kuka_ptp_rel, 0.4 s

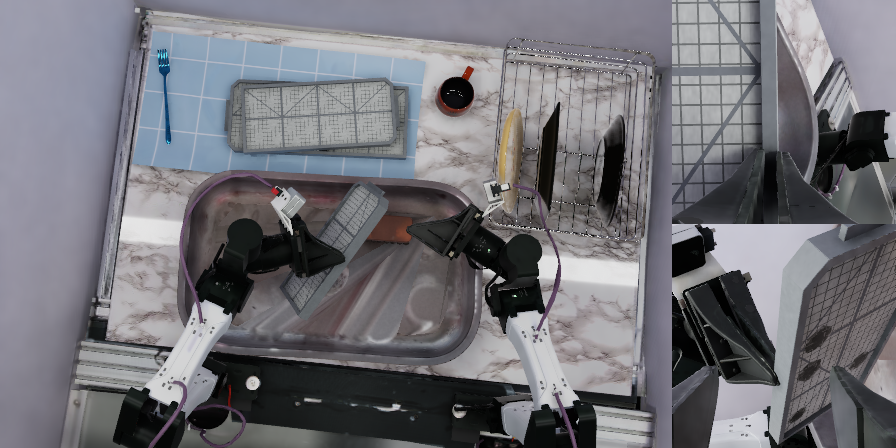R joints 14 83 47 30 -48 70, 335 -65 257, 46 88 -6, 20 -17 -97, 50. L joints -19 71 44 7 48 -44, 270 72 227, 38 -89 -24, -40 -39 83, 7. Camera 148 55 1505, 14 2 -99, 13 -99 0

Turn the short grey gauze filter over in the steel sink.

R: PTP_REL {A1 7.88, A2 -1.23, A3 -1.08, A4 0.21, A5 14.12, A6 9.75}
R: GRIP(45.2)
L: PTP_REL {A1 -3.43, A2 1.62, A3 -4.50, A4 11.70, A5 -17.30, A6 -23.94}
L: GRIP(0.0)
